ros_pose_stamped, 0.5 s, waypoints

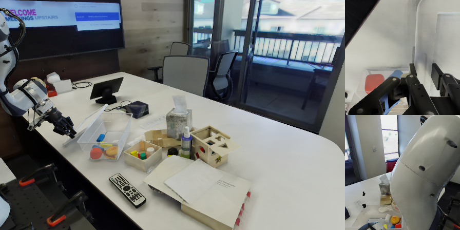R 447 427 74, 35 -46 -82, 79 61 0, 27. Camera 41 -599 649, 69 58 -43, 64 -77 -1
pose: {position: {x: 0.4465, y: 0.4274, z: 0.0741}, orientation: {x: 0.420, y: 0.856, z: -0.133, w: 0.271}}
gripper: {position: 0.0273}

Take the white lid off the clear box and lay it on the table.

pose: {position: {x: 0.4180, y: 0.4522, z: 0.0946}, orientation: {x: 0.430, y: 0.879, z: -0.094, w: 0.186}}
gripper: {position: 0.0000}
